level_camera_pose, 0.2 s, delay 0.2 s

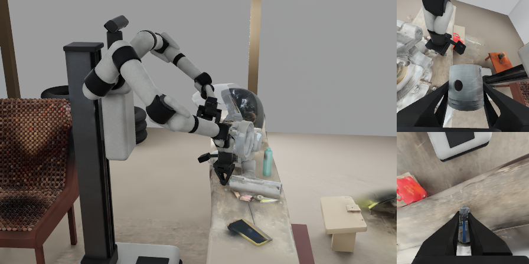R 104 831 1692, -1 100 -2, 38 2 92, 16. L 32 671 1880, -19 63 -75, -98 -20 9, 58. Camera 851, 0 34 94, 100 0 0
R526708673499600498538502592016 L508668720481563425402480509058

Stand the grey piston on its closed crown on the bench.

R527707674500600500538500593030 L508668720481563425402481509051
